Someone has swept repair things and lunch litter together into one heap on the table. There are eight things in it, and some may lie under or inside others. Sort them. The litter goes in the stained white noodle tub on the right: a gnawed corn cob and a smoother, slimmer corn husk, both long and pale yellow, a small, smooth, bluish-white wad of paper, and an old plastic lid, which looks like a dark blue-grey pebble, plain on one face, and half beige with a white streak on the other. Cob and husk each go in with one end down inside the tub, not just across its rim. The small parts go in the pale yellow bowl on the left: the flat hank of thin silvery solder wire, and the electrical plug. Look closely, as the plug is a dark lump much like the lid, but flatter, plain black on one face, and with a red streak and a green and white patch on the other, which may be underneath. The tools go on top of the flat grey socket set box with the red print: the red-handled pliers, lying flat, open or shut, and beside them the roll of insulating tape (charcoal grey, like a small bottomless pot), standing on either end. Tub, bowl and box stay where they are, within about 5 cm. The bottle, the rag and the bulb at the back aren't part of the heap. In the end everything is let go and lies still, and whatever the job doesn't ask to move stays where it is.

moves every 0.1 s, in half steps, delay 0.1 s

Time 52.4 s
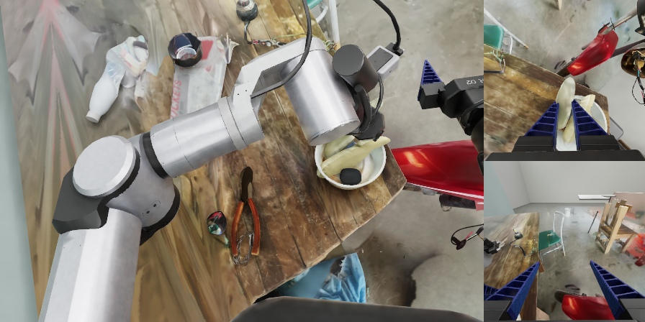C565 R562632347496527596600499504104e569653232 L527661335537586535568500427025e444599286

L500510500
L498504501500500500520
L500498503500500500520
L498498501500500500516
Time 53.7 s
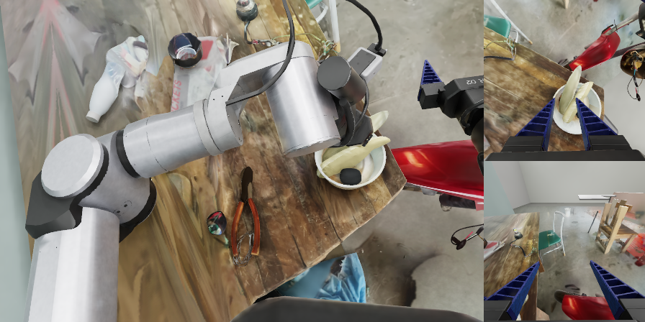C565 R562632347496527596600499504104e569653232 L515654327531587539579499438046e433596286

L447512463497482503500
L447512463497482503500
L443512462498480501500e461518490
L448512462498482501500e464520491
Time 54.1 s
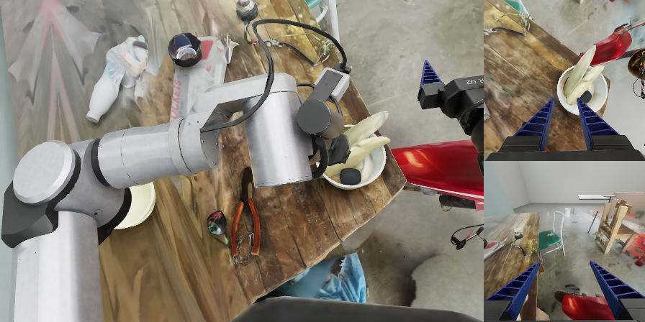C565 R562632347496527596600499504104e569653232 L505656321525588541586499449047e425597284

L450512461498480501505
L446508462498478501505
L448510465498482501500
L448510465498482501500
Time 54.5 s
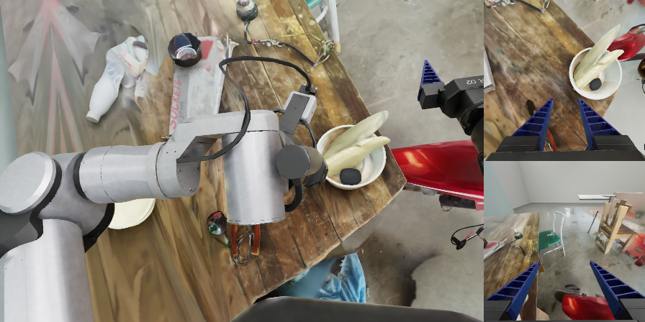C565 R562632347496527596600499504104e569653232 L494658313518588543593499463052e418599282

L444512460498480501500
L448510465498482501500
L448510465498480501506
L447510463498478501506e469482487
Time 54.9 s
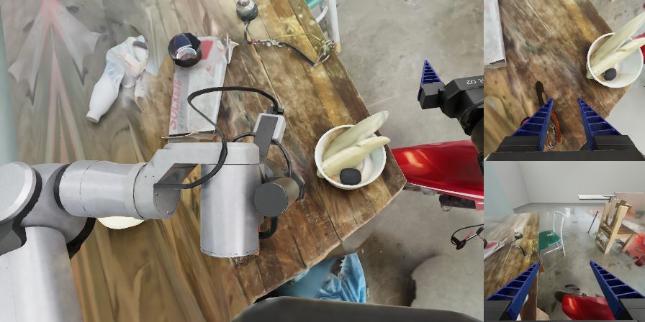C565 R562632347496527596600499504104e569653232 L481661305509589544598499481055e411599279

L451510465498482501500e470476488
L472504479498492501500
L478504482498494501500
L473504483500490500500
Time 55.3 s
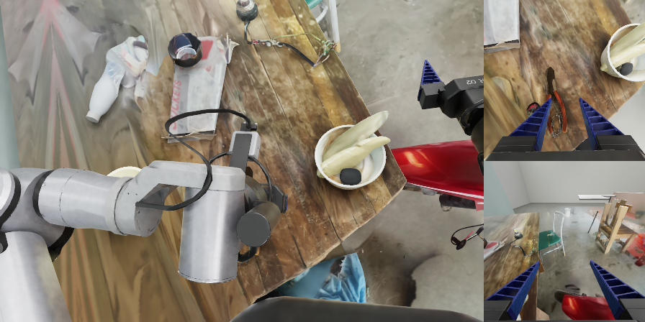C565 R562632347496527596600499504104e569653232 L475662301505590544599500489057e407597278

L475506482498490501500
L481504487498492501500e489476496
L484504490e489470496
L486502493500496500500
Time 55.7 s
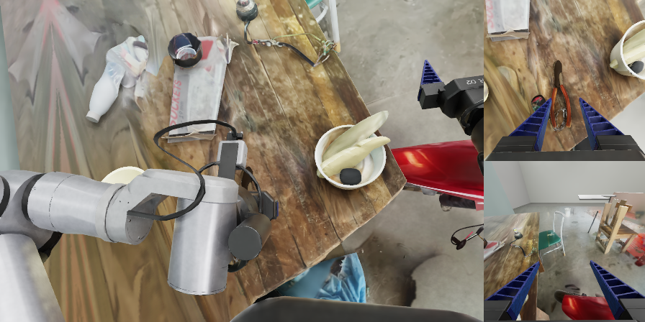C565 R562632347496527596600499504104e569653232 L470663298502590543600500495057e405594276

L490502490
L491502492500496500500
L489504493
L491504495500496500500e496480498
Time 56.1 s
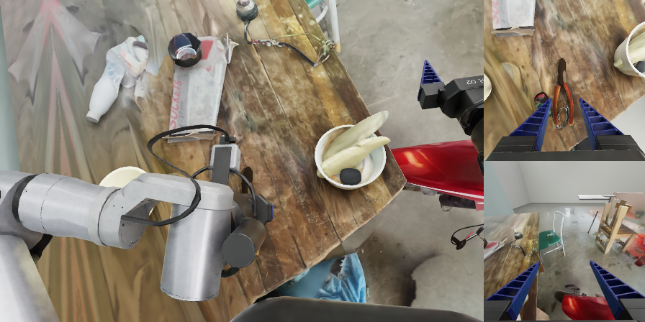C565 R562632347496527596600499504104e569653232 L469663296501590543600500497057e404592276

L491502495e499476498
L496498498
hold
hold
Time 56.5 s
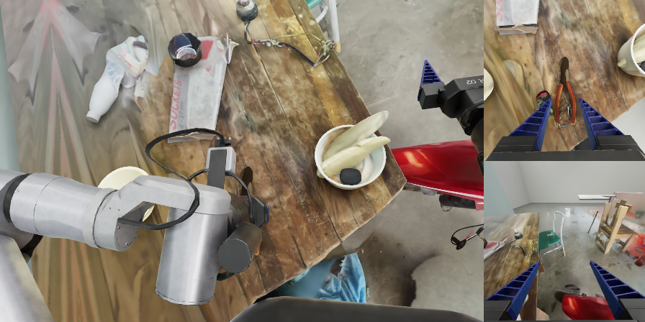C565 R562632347496527596600499504104e569653232 L467663296500590543600500499057e403591275

hold
L501526507
L501552517500498500500
L497556518
L495548517
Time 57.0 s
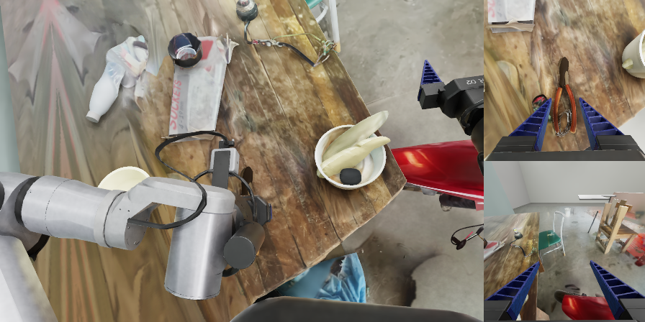C565 R562632347496527596600499504104e569653232 L468672299500590544600500499057e403595276

L497542518
L498540517
L498522510498500501460
L497508503498500501460
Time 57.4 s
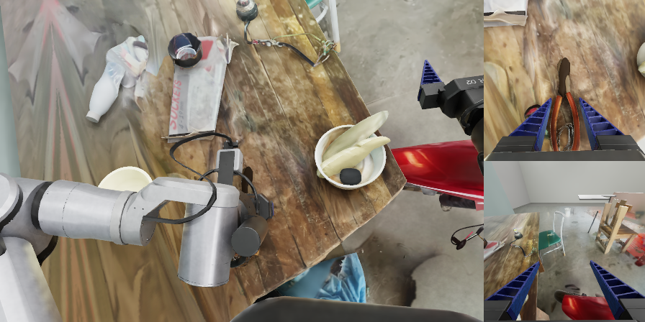C565 R562632347496527596600499504104e569653232 L467677301500590543600500499044e404598276

L501502502500498500460
L501502502500498500466
L501500502500500500466
L498500501500500500466
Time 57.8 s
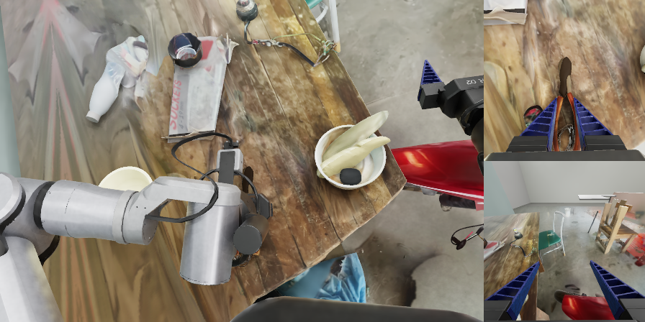C565 R562632347496527596600499504104e569653232 L468677301500590543600500500035e404598276

L498474501
L498446501
L504422507
L504416505
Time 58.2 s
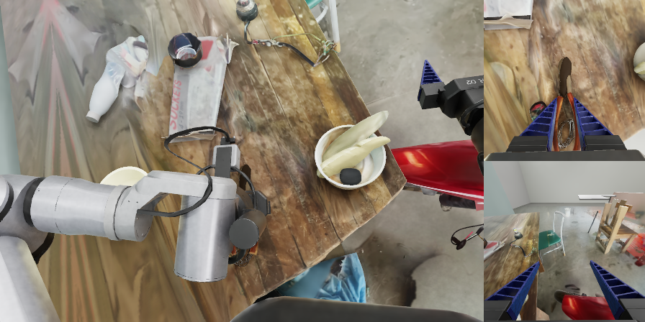C565 R562632347496527596600499504104e569653232 L467669301499591542600501500035e403594276

L504448505
L504480507
hold
hold
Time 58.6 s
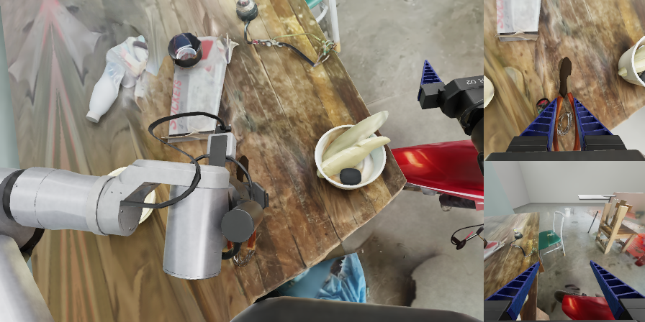C565 R562632347496527596600499504104e569653232 L467663301500590543600500500035e402589275

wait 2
L490496529502504499490
L479496556500506500490
L475498561500502500490
L478500559502502499490
L475500564500504500490
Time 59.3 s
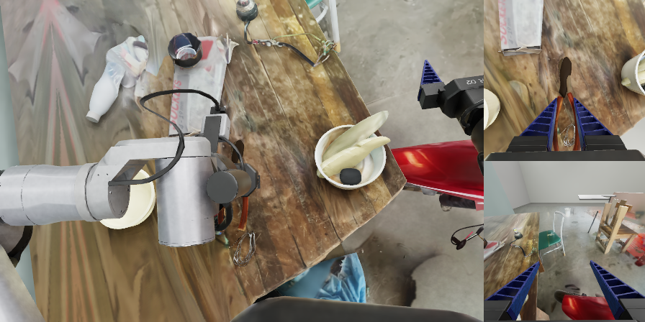C565 R562632347496527596600499504104e569653232 L464662313502590543600500495035e399588273

L474498563
L475498564502502499490
L476500566502506499490e495514497
L474498563e500514500
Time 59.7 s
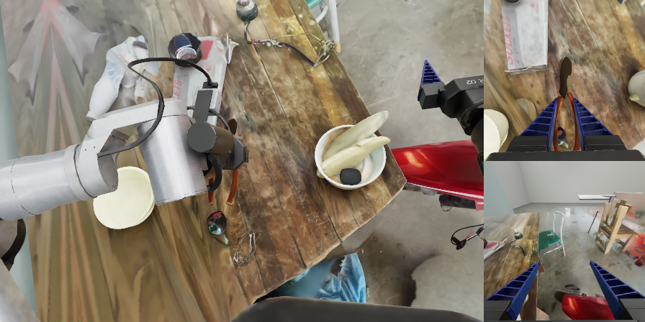C565 R562632347496527596600499504104e569653232 L458662326503590543599501490035e398588272

L478500562499502498490
L478498567499504498490
L477498563500504500490
L478496565502504499490
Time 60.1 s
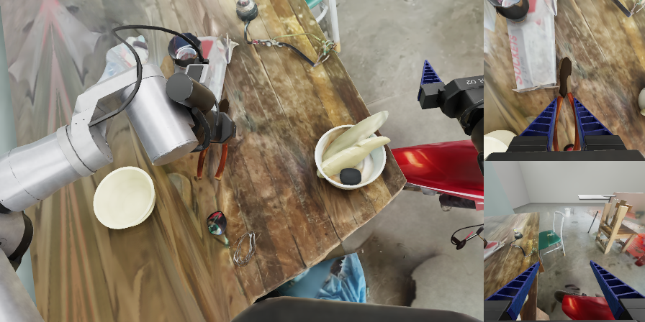C565 R562632347496527596600499504104e569653232 L453662339505590542599501486035e399590273

L478496567500504497490
L476494566502502499490
L476494566502502499490
L478496567502504499490
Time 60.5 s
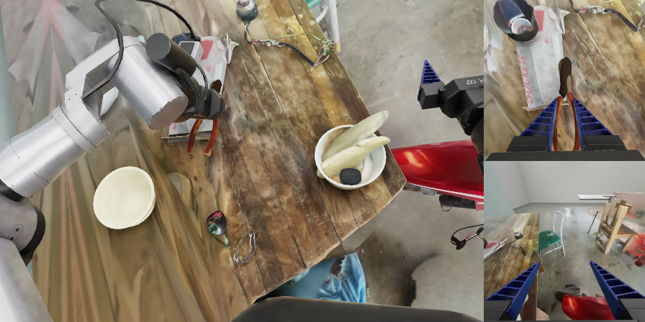C565 R562632347496527596600499504104e569653232 L449662352507590542598501482035e403592276

L476496566502504499490
L478496562500504500490e541518521
L478496565502502499490e549516525
L480510558500502497490
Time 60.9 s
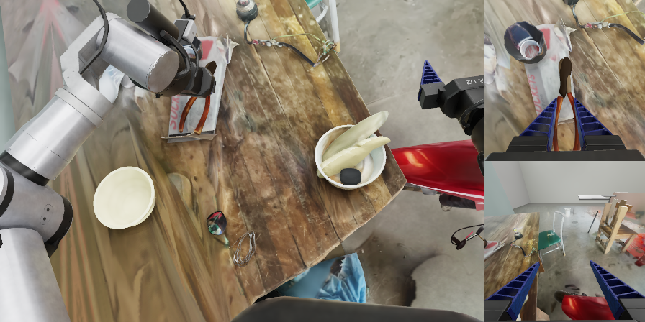C565 R562632347496527596600499504104e569653232 L444661365509590542597501477035e411594280

L482518548
L490512529
L495516517
L500522513
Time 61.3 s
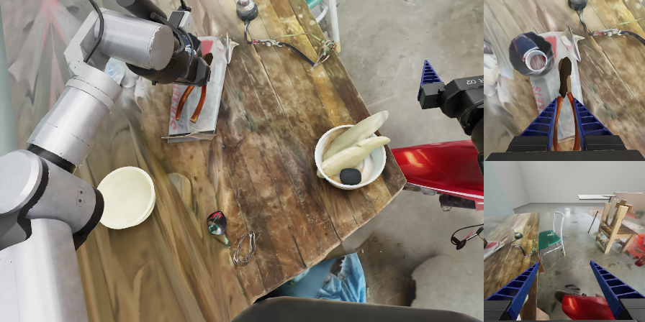C565 R562632347496527596600499504104e569653232 L442665372509590542597501477035e419596283

L502524509
L497514505
L498512504
L501514504
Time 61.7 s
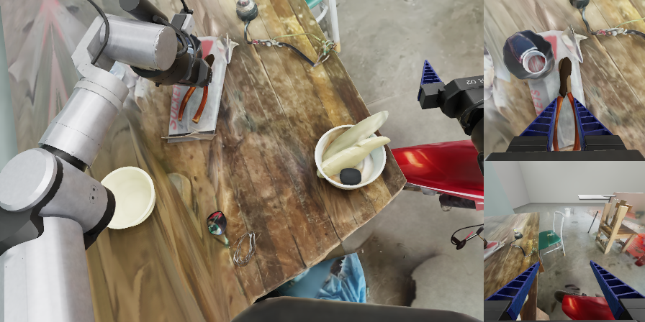C565 R562632347496527596600499504104e569653232 L442668373510590542597501477035e421598283

L503516503
L501514502
L501512502
L500512503
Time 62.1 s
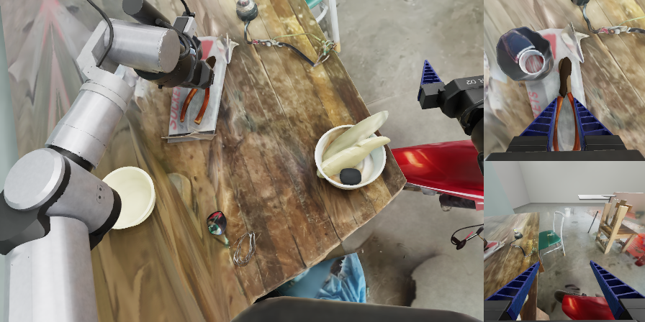C565 R562632347496527596600499504104e569653232 L442671373510590542597500477035e423599284

L500510503
L500504500500500500520
L500498500500500500520
L500498500500500500517
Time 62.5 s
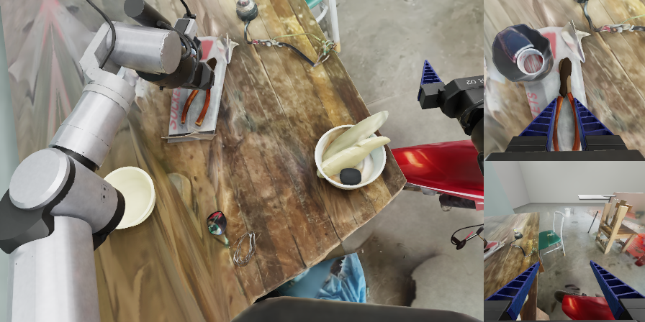C565 R562632347496527596600499504104e569653232 L442672374510590542597500477051e424600284

hold
hold
hold
L496472483
L492444465
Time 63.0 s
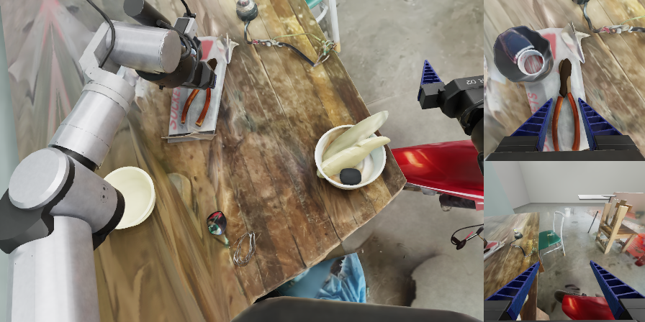C565 R562632347496527596600499504104e569653232 L442669372510590542598500478053e420598283

L498444453498504501500
L508460444497506503500
L515480436494508502500
L521496431493508504500
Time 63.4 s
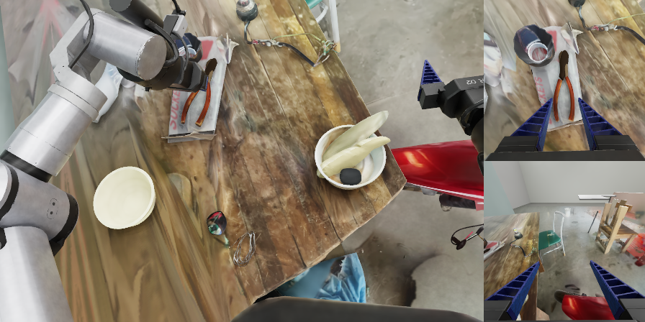C565 R562632347496527596600499504104e569653232 L442660361509591540597501476053e409593279

L521504431491506505500
L521504431491508505500
L520506430490508503500
L521506431490506503500e481508487
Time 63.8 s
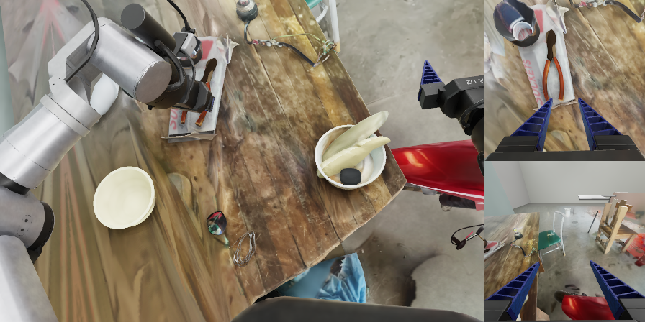C565 R562632347496527596600499504104e569653232 L446660347509594533596501472053e403592275

L520506432491506505505e484510490
L522504433493506504505
L521504434493506504500
L521504431491508502500
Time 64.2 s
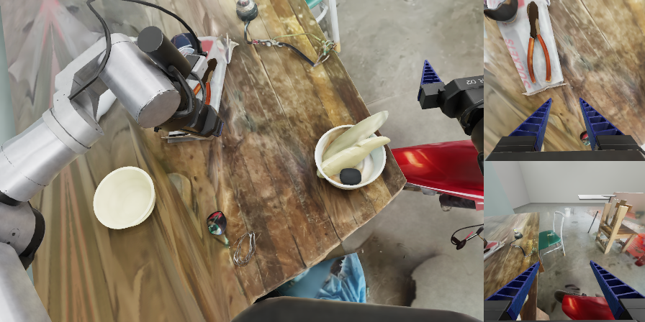C565 R562632347496527596600499504104e569653232 L450661333507596527595502469057e400592273

L520506430490508503500
L520504432490506503500
L520504432491506502500
L518504431493506504500
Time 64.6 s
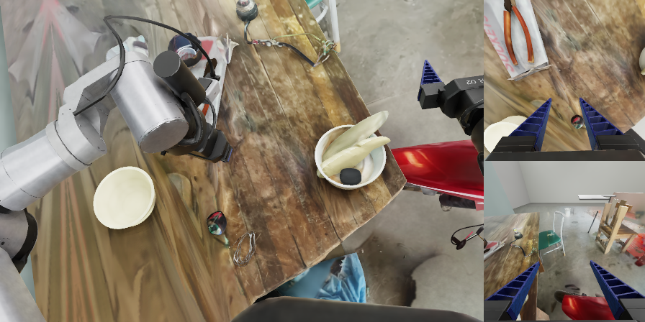C565 R562632347496527596600499504104e569653232 L454661319506598520594501465057e398592272

L518506431491506505500
L521506431491506505505
L521504431490508503505
L521502431491508502500
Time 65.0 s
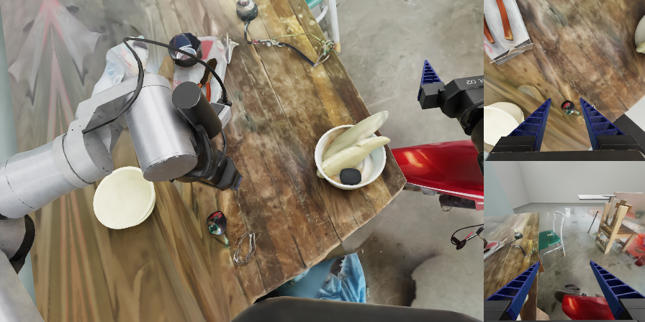C565 R562632347496527596600499504104e569653232 L458662303504599512592501461062e398591272

L521502434493506504500
L521504431491508505500
L519504438493506504500
L512502461496504501500
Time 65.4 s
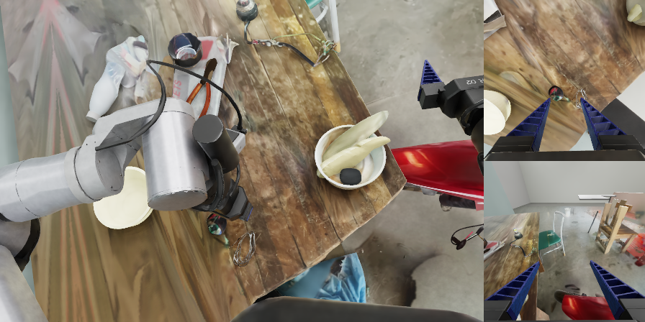C565 R562632347496527596600499504104e569653232 L461663291502600507591501459062e399592273

L510502468496504501500
L509502467496504501500
L509502467496504501500
L507502474e508486506
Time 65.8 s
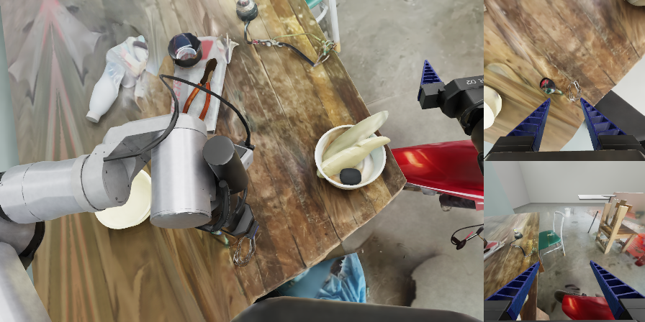C565 R562632347496527596600499504104e569653232 L463663285501600504590501457062e401592274

L506502479497502503500e508482506
L505500483
L505500488
L505500488497504500500
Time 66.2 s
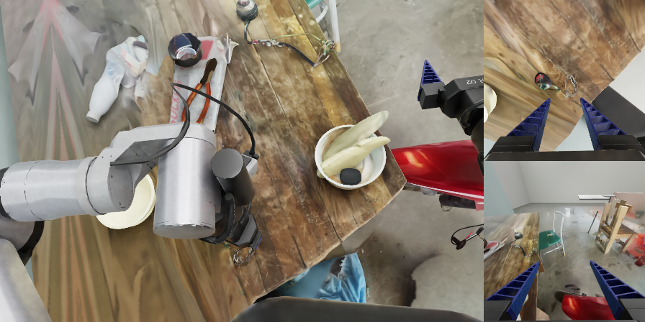C565 R562632347496527596600499504104e569653232 L464663282500600503590501456062e402590275

L504502486
L504502489
L504502489e504486502
L502500493e504484502
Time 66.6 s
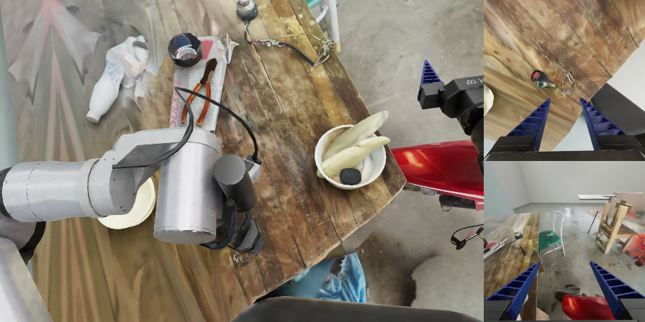C565 R562632347496527596600499504104e569653232 L465663279500600501589500455062e402590275

hold
hold
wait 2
L502526496
L502550496
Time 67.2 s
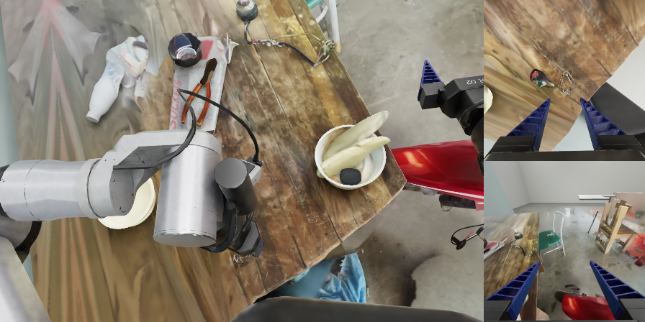C565 R562632347496527596600499504104e569653232 L465665279500600502589501455062e402590275

L499556493
L501548494
L500540497
L499534498
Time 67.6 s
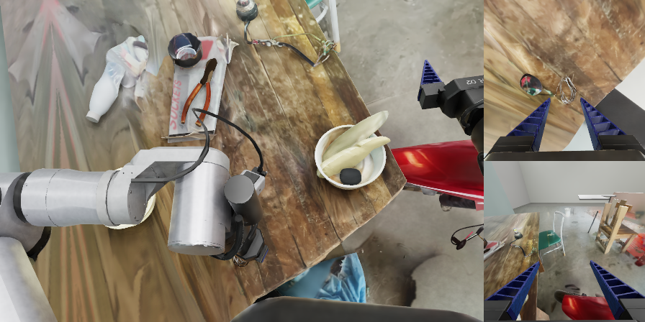C565 R562632347496527596600499504104e569653232 L465675278500600502589501455062e403594275

L498524501
L500516500
L501508502498500501460
L500504500498500501460
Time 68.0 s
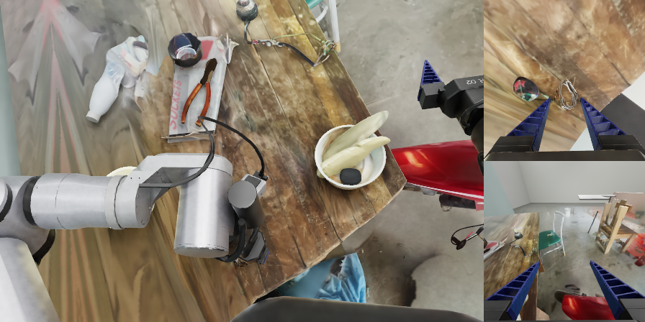C565 R562632347496527596600499504104e569653232 L465678278500600501589501455049e403596275

L498502501500500500460
L498502501500500500460
L498502501500500500460
L500502500500500500460
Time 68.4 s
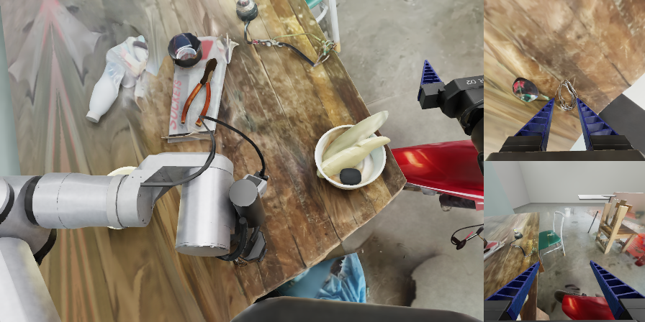C565 R562632347496527596600499504104e569653232 L465678278500600501589500455046e403596275

L500470500
L500440500
L502418506
L501414504
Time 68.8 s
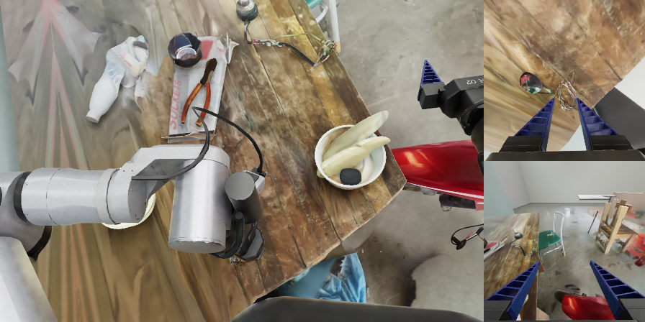C565 R562632347496527596600499504104e569653232 L465668278500600500589500455046e403592275

L502446506
L504482505
hold
hold
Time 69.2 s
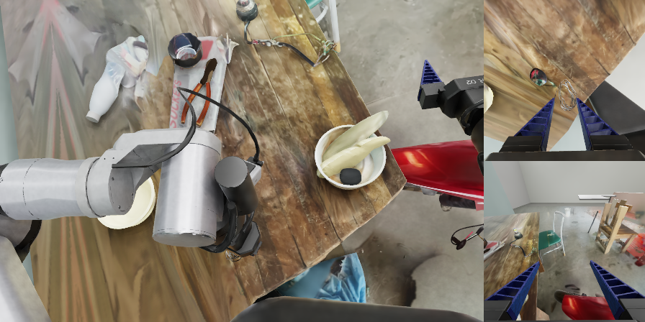C565 R562632347496527596600499504104e569653232 L465662278500600501589500455046e401587274

L472496510
L445494522
L442496524
L445496524
L439496527
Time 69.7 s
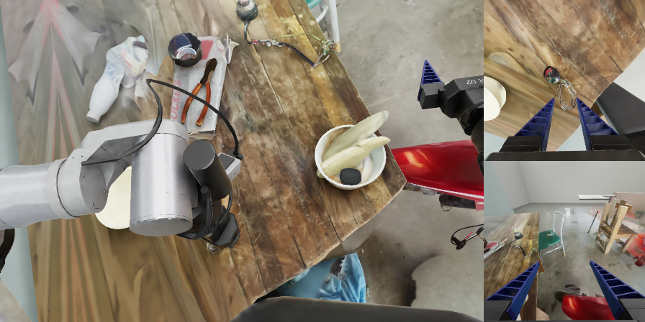C565 R562632347496527596600499504104e569653232 L454661283500600501589501454046e394585268

L441496525
L441496525
L438496528
L439496527
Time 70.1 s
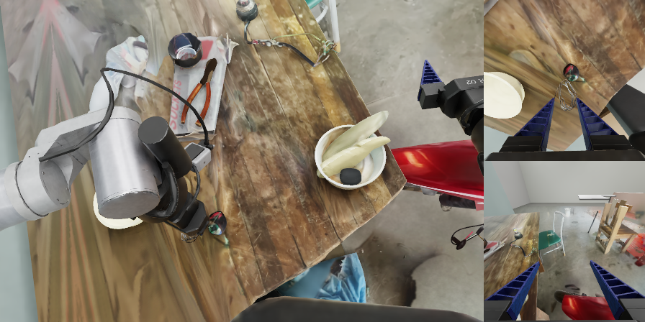C565 R562632347496527596600499504104e569653232 L440660288500600501589501454046e387582260

L441496525
L438496528
L439496527
L441496525
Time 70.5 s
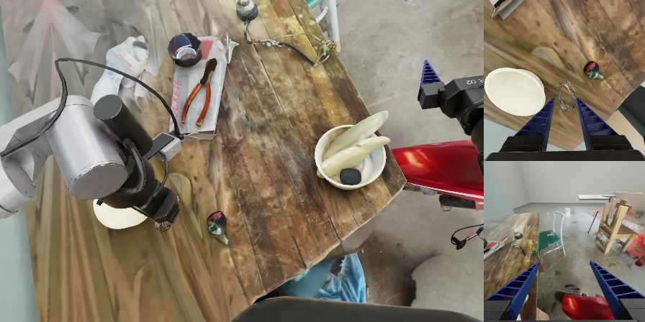C565 R562632347496527596600499504104e569653232 L428659294500600501589501454046e383579254

L441494525
L439494527
L439496527
L438500525
